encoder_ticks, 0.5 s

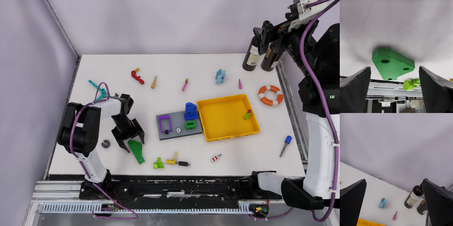R joints 2 71 109 -33 -16 -13, 327 -245 566, 94 34 8, 30 -92 26, 84. L joints -14 103 54 -51 11 -44, 198 198 16, -22 -15 -96, 53 -85 1, 66. Camera -170 12 970, 49 3 -87, 1 -100 -3
2075,2854,3286,1675,1863,1897,84,1893,3222,2660,1467,2172,1543,66

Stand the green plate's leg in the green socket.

2075,2854,3286,1675,1863,1897,84,1886,3234,2660,1476,2172,1531,66
